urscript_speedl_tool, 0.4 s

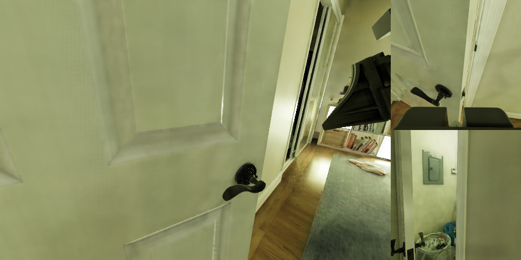R 261 83 280, -69 47 55, 62 -1 78, 0. Camera 315, 0 31 95, 100 0 0

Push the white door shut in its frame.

speedl(in_tool([0.023, -0.064, 0.111, 0.03, 0.42, -0.02]), a=5)
rq_move(255)
